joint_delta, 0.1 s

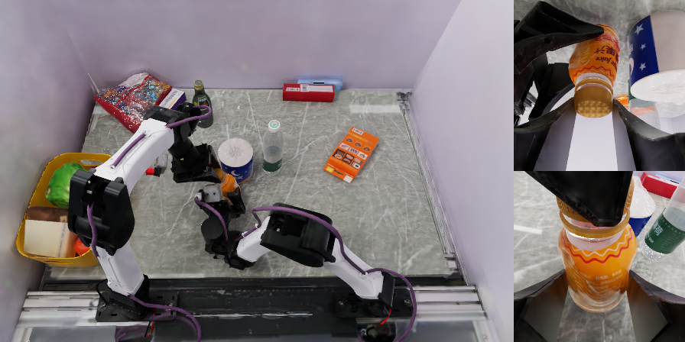R joints 71 136 68 66 74 -16, 308 82 67, 100 -6 0, -5 -95 30, 60. L joints -20 102 88 -71 14 -113, 314 111 150, 0 -26 -97, 100 4 -1, 39. Camera -185 19 961, 53 -2 -85, -2 -100 2

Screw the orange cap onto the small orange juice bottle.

R500496496507489504460 L499521496519496650461
